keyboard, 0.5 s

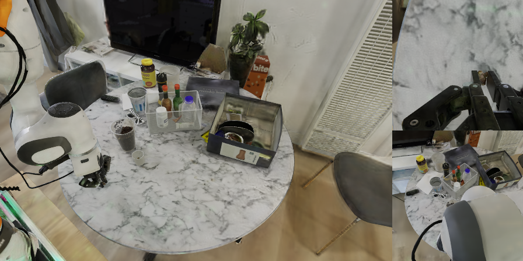R -323 696 431, -1 100 1, 37 -1 93, 16. Camera 735, 2 70 71, 100 -3 0

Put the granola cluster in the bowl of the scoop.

-
